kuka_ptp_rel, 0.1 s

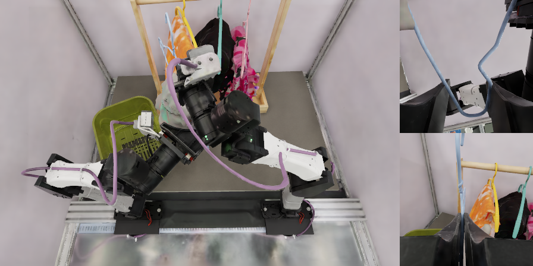R joints 85 100 130 2 58 -28, 204 70 613, 89 37 26, 39 -92 -2, 4. L joints -100 57 74 -3 -57 -62, 84 9 514, 74 -66 13, -27 -12 95, 51. Camera -175 11 973, 49 3 -87, 0 -100 -4

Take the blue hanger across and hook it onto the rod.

R: PTP_REL {A1 0.00, A2 0.00, A3 0.00, A4 -0.01, A5 -0.10, A6 0.07}
R: GRIP(35.7)
L: PTP_REL {A1 -0.22, A2 -0.08, A3 -0.56, A4 1.11, A5 -0.60, A6 0.37}
L: GRIP(10.6)
